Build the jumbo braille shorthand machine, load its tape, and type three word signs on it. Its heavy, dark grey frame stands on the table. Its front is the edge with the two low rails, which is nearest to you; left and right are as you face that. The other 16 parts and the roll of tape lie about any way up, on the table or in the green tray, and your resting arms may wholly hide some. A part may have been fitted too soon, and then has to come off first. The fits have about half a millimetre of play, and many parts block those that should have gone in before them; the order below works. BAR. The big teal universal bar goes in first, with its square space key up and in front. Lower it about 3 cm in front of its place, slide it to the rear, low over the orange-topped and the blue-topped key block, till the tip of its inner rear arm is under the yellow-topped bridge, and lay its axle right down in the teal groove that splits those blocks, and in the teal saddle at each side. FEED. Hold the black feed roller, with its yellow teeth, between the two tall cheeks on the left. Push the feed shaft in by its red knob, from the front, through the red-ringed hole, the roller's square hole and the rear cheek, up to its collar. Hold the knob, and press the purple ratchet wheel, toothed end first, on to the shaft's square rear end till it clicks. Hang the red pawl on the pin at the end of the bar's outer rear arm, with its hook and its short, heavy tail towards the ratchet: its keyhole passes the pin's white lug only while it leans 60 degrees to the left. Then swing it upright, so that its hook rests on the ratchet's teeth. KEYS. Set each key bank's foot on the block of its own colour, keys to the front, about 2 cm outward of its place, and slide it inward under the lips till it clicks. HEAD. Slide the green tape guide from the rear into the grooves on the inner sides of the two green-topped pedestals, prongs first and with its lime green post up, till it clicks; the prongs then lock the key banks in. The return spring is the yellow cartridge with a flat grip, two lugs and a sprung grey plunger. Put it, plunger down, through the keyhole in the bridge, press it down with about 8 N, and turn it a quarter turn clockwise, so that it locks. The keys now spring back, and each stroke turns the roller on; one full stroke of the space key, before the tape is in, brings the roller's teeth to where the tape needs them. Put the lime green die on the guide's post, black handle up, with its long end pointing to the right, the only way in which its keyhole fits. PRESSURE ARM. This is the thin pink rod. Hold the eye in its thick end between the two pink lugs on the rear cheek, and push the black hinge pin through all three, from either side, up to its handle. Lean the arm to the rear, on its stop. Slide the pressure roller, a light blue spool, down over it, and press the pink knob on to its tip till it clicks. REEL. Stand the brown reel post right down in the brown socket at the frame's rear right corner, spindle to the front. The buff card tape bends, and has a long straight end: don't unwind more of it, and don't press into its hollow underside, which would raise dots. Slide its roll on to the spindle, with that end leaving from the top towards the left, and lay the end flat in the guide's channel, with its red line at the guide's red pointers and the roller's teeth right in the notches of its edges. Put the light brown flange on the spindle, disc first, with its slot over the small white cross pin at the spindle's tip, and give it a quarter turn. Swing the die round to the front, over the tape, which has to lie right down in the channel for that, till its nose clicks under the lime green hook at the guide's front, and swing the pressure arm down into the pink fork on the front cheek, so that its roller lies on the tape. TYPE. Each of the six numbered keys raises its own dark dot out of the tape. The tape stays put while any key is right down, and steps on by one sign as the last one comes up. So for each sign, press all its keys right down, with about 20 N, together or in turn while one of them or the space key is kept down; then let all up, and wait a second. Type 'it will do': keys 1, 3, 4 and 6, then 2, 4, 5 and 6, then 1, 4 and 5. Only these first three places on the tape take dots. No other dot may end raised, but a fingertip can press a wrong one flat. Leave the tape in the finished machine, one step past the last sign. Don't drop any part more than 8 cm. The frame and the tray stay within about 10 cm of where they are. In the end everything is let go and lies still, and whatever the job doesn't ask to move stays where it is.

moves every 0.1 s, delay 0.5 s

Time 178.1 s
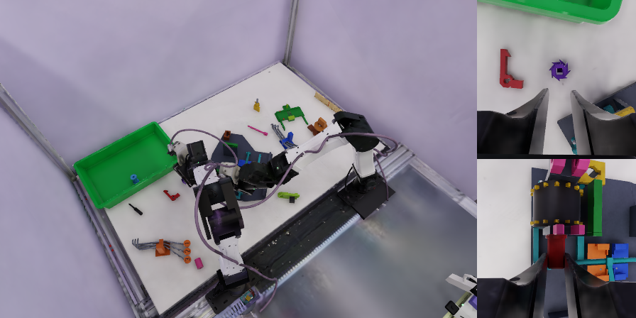C557 R494746382429564529516476596020 L448753393446574540563504578030

L497469506524530508507
L500478505524531511500
L501479506526532515506
L501475507529533519500
L501476508530531523507
